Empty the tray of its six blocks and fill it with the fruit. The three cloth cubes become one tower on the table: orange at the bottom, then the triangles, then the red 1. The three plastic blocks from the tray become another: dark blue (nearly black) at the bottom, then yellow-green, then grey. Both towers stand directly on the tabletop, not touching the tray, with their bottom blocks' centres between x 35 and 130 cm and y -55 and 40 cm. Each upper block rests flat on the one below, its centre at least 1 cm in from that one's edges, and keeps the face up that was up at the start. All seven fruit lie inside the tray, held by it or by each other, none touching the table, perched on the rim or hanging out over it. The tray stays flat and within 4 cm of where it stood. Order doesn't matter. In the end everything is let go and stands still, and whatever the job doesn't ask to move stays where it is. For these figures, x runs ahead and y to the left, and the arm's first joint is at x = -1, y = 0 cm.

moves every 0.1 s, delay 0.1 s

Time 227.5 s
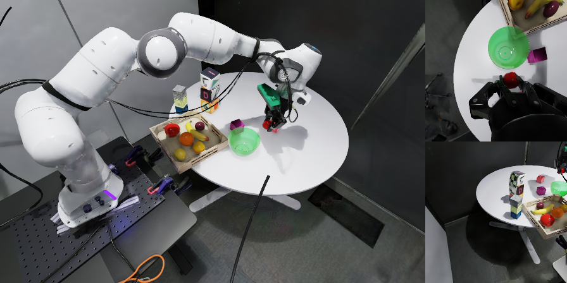C549 R560655406477597497479498598044e462562379

hold
hold
hold
hold
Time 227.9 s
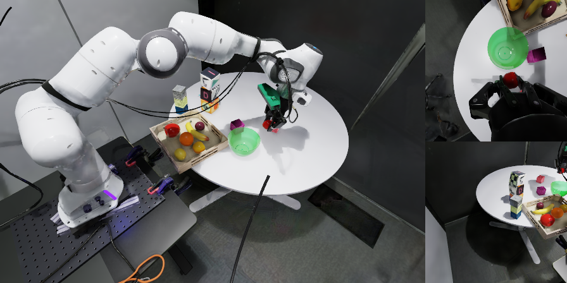C549 R560655406476597498481498598044e462562379

hold
R486500500500498499490
R471500501500495498490
R458499502500493497490
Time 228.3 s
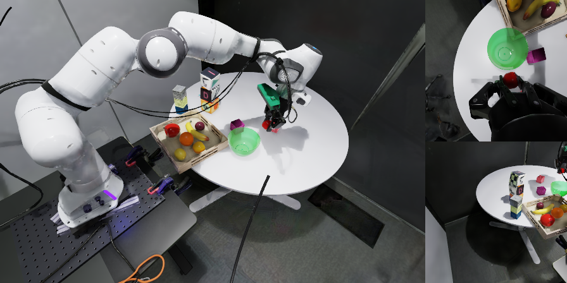C549 R558656406476597498481498598044e460559380

R463498502501493497490
R458497499501493497490
R456497494502493496490
R452497491502492495490
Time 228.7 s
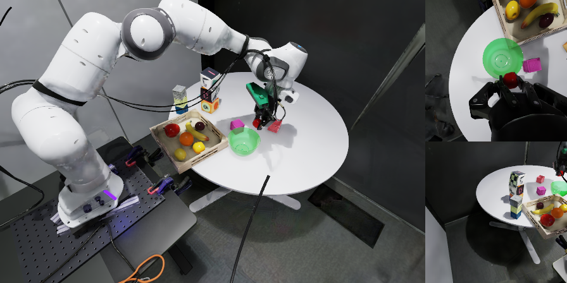C549 R546656409477597496475498597044e452549384

R462497490502494496490
R460496491502493496490
R459495491502493495490
R455496491502492494490
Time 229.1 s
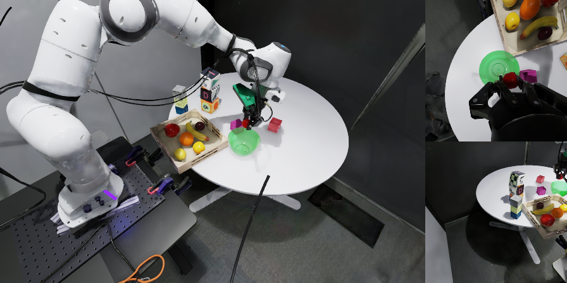C549 R534656409478598496469497595044e443539385

R465495492502494495490
R463494492502494495490
R462494491502493495490
R458494490503492494490
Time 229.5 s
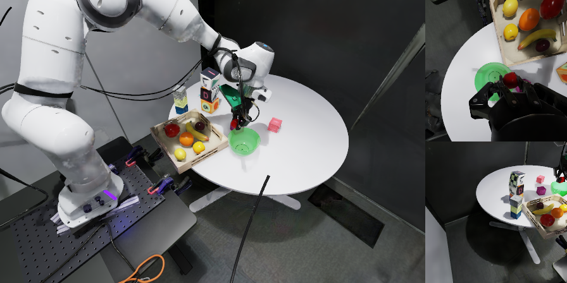C549 R522656409481598495464497593044e435531384

R467494491503494495490e474470481
R465494492503494495490
R464493492503494495490
R459494493503494495490
